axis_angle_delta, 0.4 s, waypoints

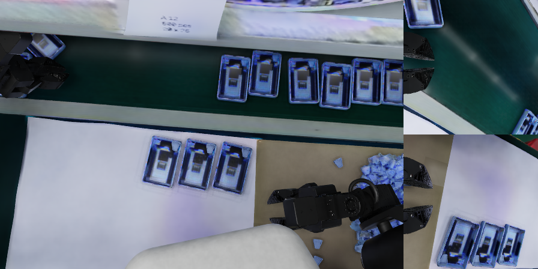R 185 -138 56, -10 49 -86, 98 20 0, 28. L 461 358 67, 33 -43 -84, -78 -62 1, 11. Camera 185 18 953, 17 1 -98, 7 -100 0

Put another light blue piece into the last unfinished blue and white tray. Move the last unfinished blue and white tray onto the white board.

right position: -2.4 -4.2 -2.7; rotation: 0.08 0.03 1.00 3.9; gripper: 2.9
left position: 6.0 5.4 -2.5; rotation: 0.04 0.02 1.00 11.5; gripper: 1.3
